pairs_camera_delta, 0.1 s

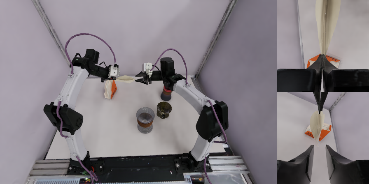R -8 -84 721, -98 0 22, 4 -98 18, 25. L -148 -86 756, 71 17 68, -5 98 -19, 0. Camera 808, -1 -65 -76

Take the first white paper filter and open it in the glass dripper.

R: position x=-3 y=-1 z=+4 rotation rx=-0.1 ry=+0.1 rz=+0.3 grip=+1
